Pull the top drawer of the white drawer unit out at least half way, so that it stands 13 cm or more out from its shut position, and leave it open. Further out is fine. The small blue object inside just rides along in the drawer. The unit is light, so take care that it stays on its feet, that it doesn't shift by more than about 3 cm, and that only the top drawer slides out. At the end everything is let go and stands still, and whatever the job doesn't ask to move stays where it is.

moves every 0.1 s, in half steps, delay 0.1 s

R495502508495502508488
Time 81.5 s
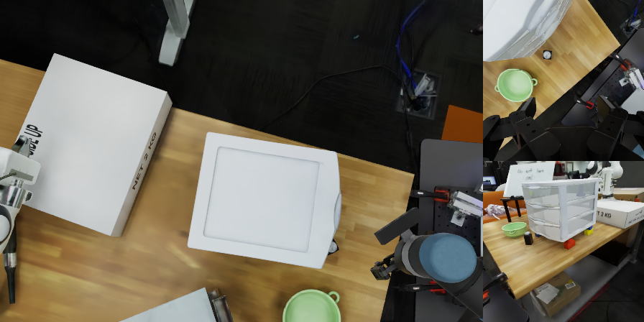C581 R579783247499600499584501554085

R491506515491506515488
R487510525487508525477
R483514532483510530477
R481518536481512534488
R485516531484510527489
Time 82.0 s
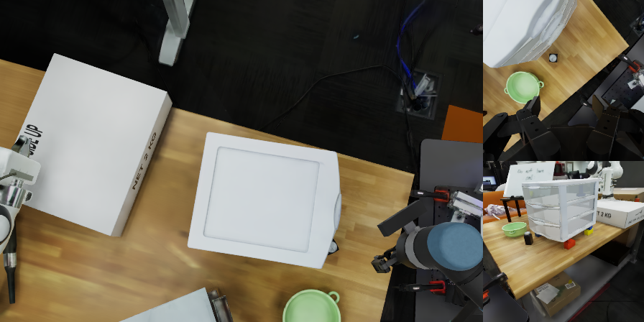C581 R577784250489599494585513550062

R485516531482510528487
R483518532483510530488
R482518535482510531488
R485516529486508526490
R483518530484510527488
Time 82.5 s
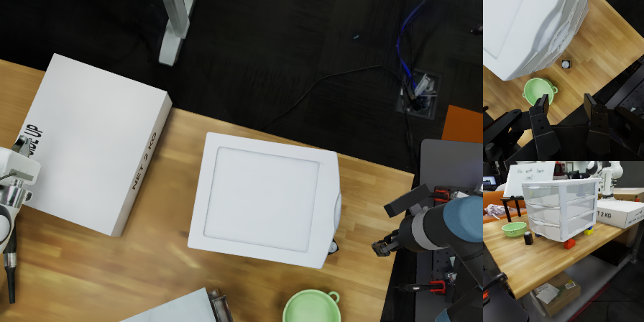C581 R574786255472595486584531543049

R482518531483510530489
R480522532482512531489
R484518527486510526490
R482520528484510527488
R481522529483510530488
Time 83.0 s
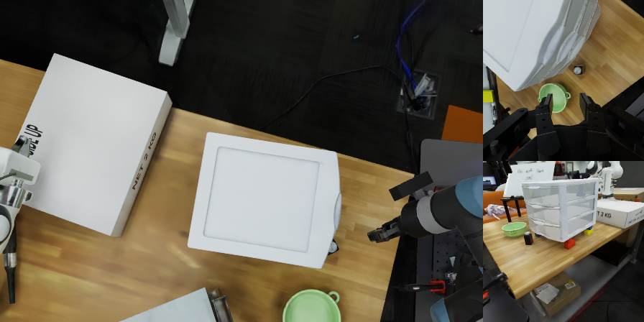C581 R571788259459589481581545537039

R479524530482510531488
R483522525484508527490
R483522525484510527494
R482524524484510527494
R482524524483510530494
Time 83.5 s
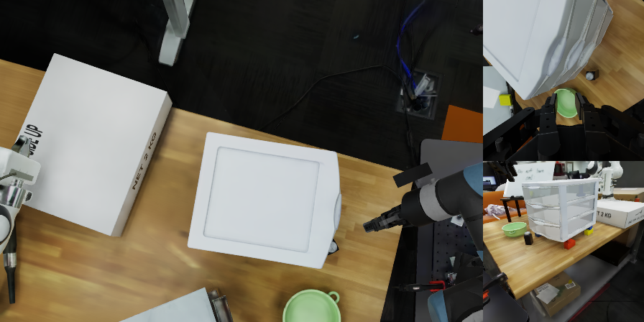C581 R568791263444579476574561528024

R483524521484510527490
R484524520484510527500
R485524517484510527500
R485522514484508527500
R487522513485508524500
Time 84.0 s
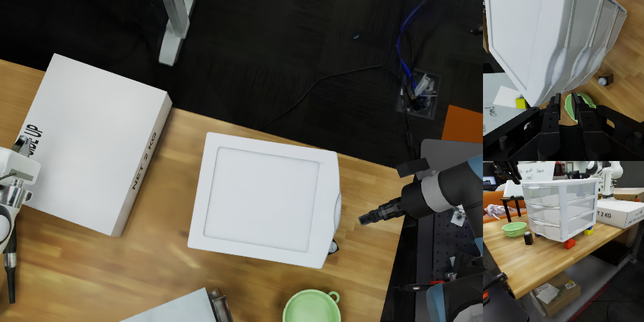C581 R565794266432568473566573520016

R489518509487506520505
R489518509487508520505
R490516507487508520505
R492516505487508520500
R492516505487508520500
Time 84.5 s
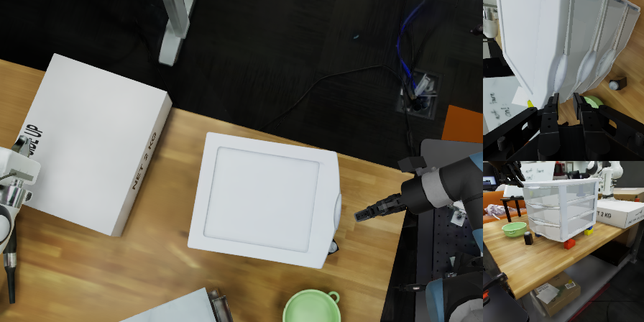C581 R563796268425560472559580513021

R493516504489506519500
R493514504489506516500
R494514502489506516500
R494512502489506516500
R496512500489506516500
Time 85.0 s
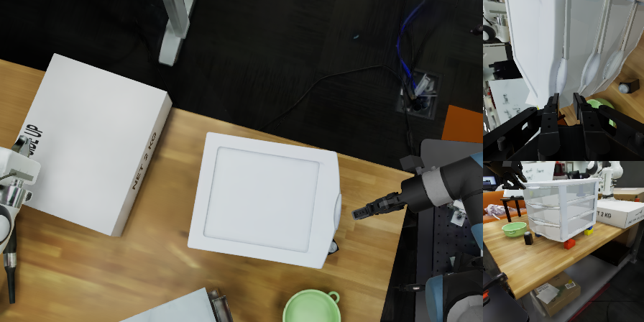C581 R562797269418550472550586507021

R496512500489506516500
R496512500488506515500
R496510500490506514500
R496510500490506514500
R497510499491504513500
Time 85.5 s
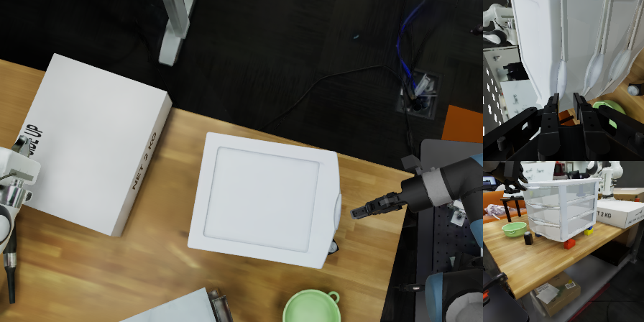C581 R561798269414542472544590502021

R497510499491504513500
R497510499491504513500
R497510499490504514500
R496510500490506514500
R497510499490506514500
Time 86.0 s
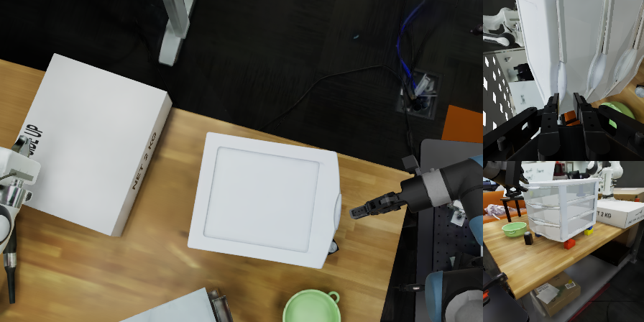C581 R561799269411535472537593497021

R497508499492504510500
R500506500494502506500
R500506500
R500504500
R500504500
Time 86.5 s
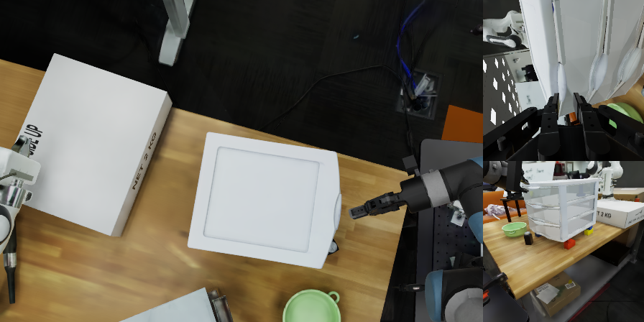C581 R560800269409532472534594495021

hold
hold
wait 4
R493502500
R484504501
R475506502501502502500
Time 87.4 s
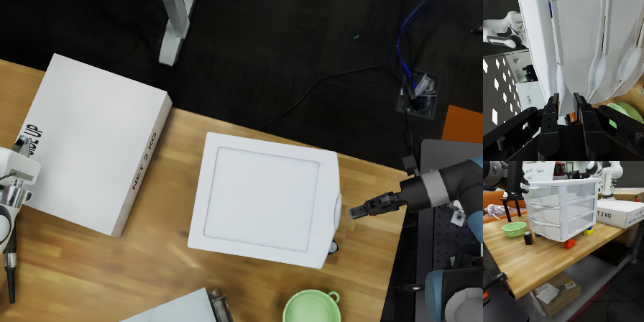C581 R560800269409531472534594494021

R468506502
R468504502
R468502502
R472502501
R477500501
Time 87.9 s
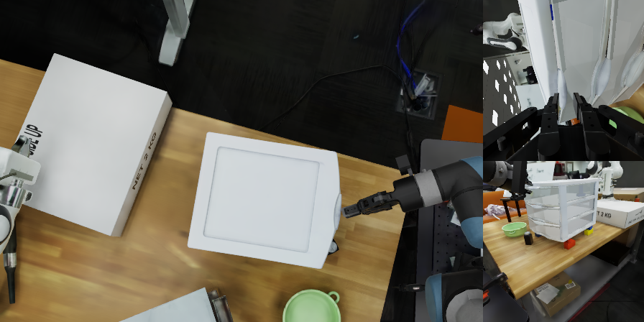C581 R556801270409531473534594494021

R483500499
R489500498
R493500497500498500479
R496500498500498500479
R498500497500498500479
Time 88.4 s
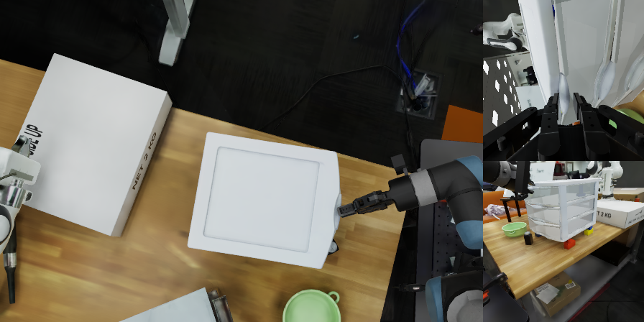C581 R554801270409531473533594494017

hold
R502496496499500498488
R502496496500500500487
R503496498500500500487
R502496499
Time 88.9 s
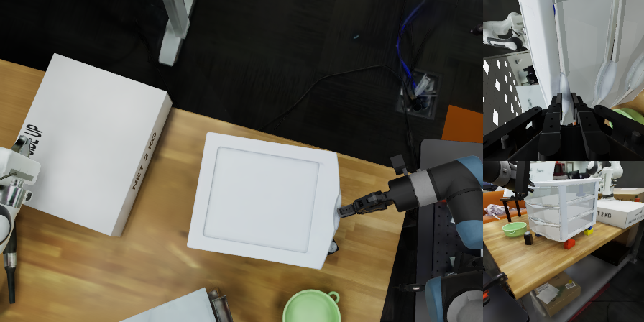C581 R554801270409531473533594494013

hold
hold
R501496502
R510496501
R521496499
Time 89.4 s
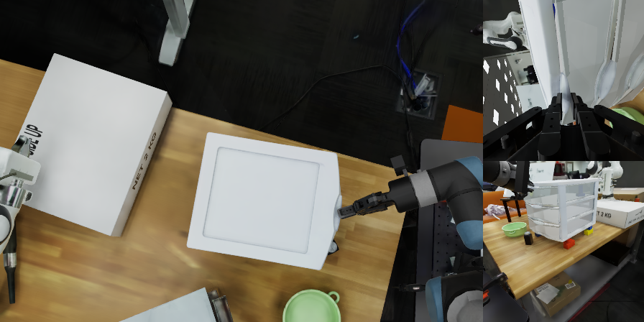C581 R554800270409531473533594494013

R531498497
R540498496
R544498495
R542498494
R543498493
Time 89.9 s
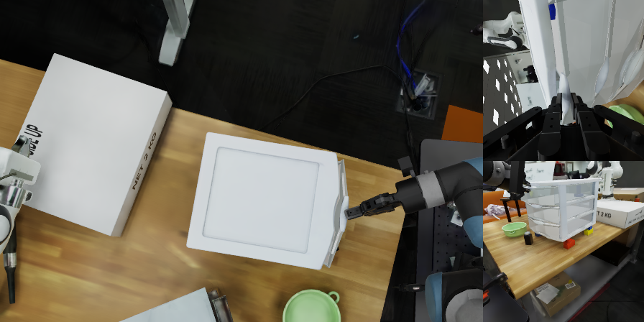C581 R559800269409531473533594494013

R543500493
R546500494
R548500493
R548500493
R549498492
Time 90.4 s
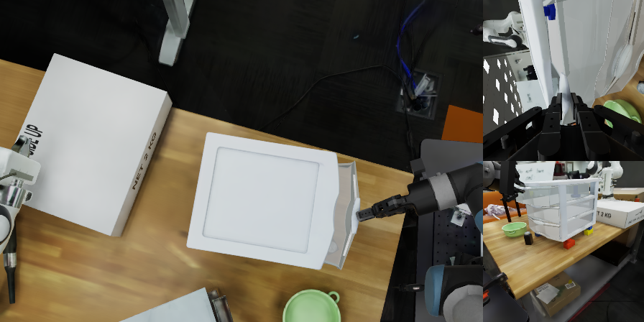C581 R567800268409531473533594494013

R549498492
R549498492
R549498492
R549500492
R549500492
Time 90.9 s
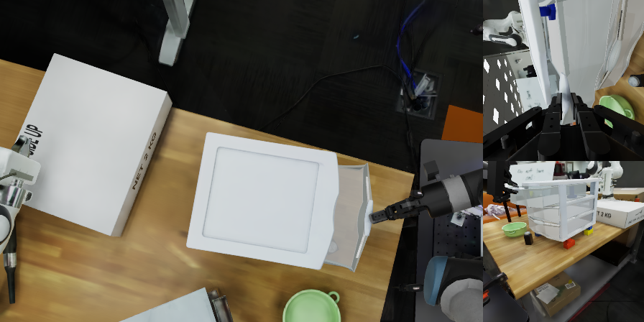C581 R573800266409531473533594494013

R549500492
R549500492
R549500492
R549500492
R549500492
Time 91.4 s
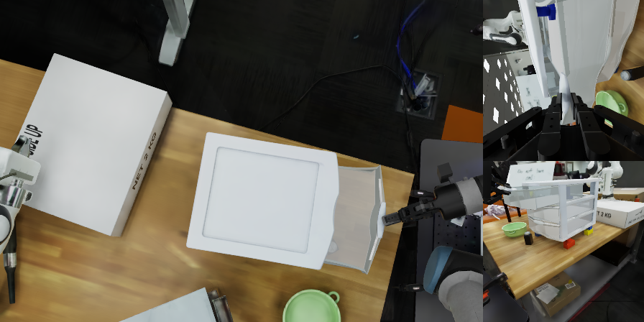C581 R581800265409531473533594494013

R551500494
R549500492
R543500493
R539500494
R536500493
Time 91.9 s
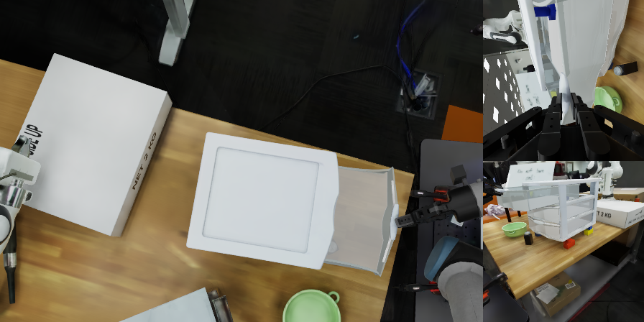C581 R588800264409531473533594494012

R530500495500500500540
R524500496500500500540
R523500499500500500540
R524500501500500500540
R529492505500500500540
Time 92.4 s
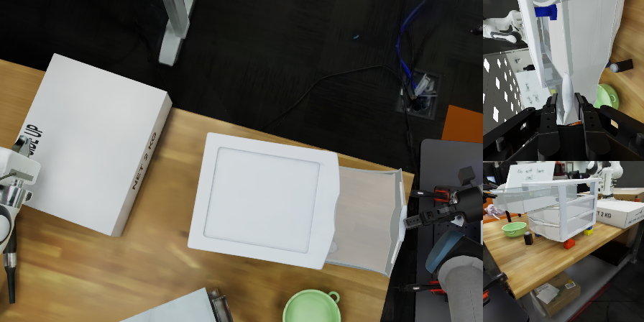C581 R592800263409531473533594494039

R533484507500500500540
R528484506500500500533
R526476507500500500533
R525472505499500498521
R520472506499500498506
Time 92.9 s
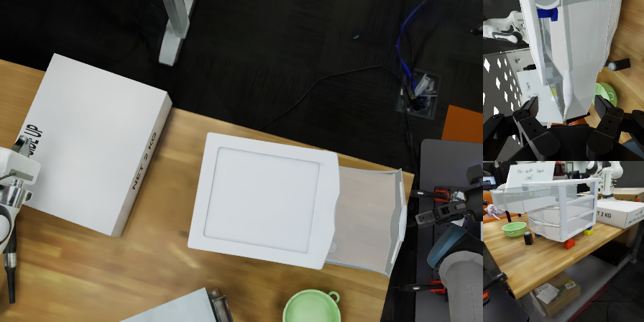C581 R596798264409531473533594494085

R518466505
R514462503
R509464503
R507474503
R504484502
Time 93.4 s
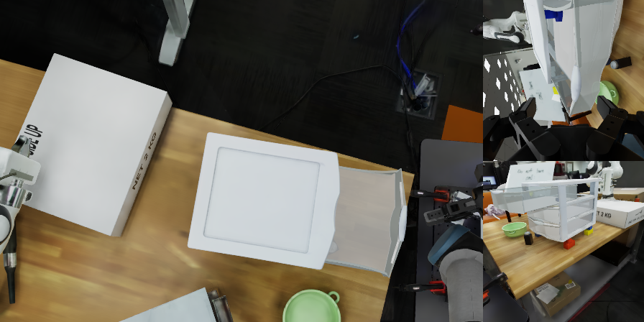C581 R598792265409531473534594494085

R503492501
R503496501
hold
hold
hold
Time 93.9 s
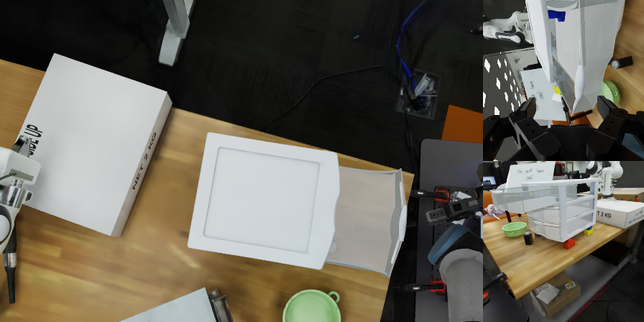C581 R598791265409531473534594494085

hold
hold
hold
hold
hold
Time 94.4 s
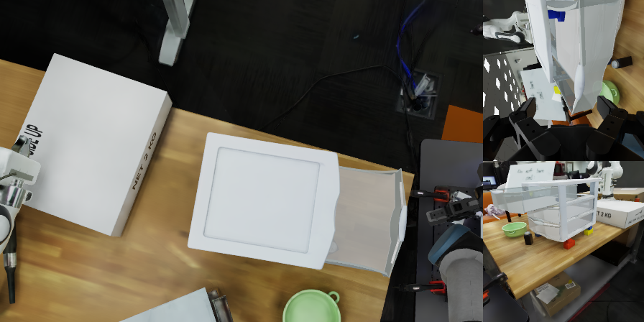C581 R598791265409531473534594494085

hold
hold
hold
hold
hold
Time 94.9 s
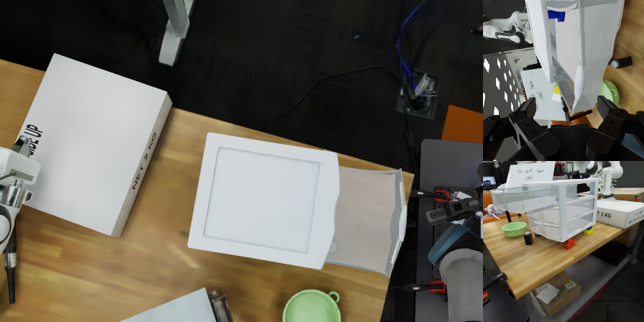C581 R598791265409531473534594494085

done
